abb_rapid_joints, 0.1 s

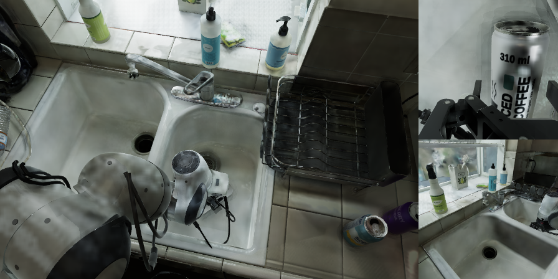R joints -8 21 -13 -142 -17 170 35, 461 -183 -155, 6 -17 -98, 63 77 -9, 77. Camera 184 -258 828, 45 13 -88, 27 -96 0
MoveAbsJ [-8.0,21.3,-12.6,-141.6,-16.5,170.3,35.3], vmax, fine, tool0;
g_MoveTo 76.8;

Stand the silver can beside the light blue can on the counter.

MoveAbsJ [-9.3,26.1,-11.5,-138.6,-15.8,172.5,34.6], vmax, fine, tool0;
g_MoveTo 76.3;
